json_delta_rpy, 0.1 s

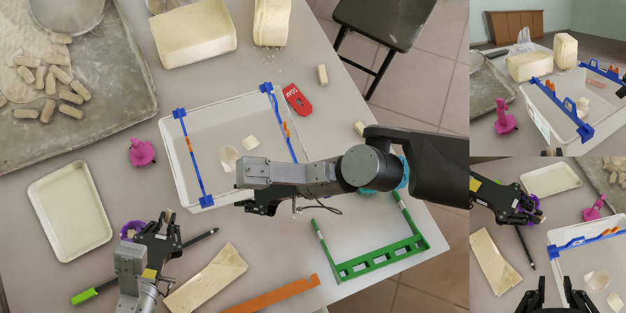R 370 -64 158, 29 63 -72, 93 -37 5, 24. L 390 77 109, 76 -53 -37, -56 -83 3, 13. Camera 181 27 968, 30 -12 -94, -38 -93 0

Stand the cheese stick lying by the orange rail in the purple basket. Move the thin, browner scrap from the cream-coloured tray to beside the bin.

{"right": {"position": {"x": -0.4, "y": -13.6, "z": 1.1}, "rotation": {"roll": -2.1, "pitch": 0.6, "yaw": 0.2}, "grip": 0.35}, "left": {"position": {"x": -7.8, "y": -11.9, "z": -8.7}, "rotation": {"roll": -1.3, "pitch": 2.2, "yaw": 1.0}, "grip": 0.11}}
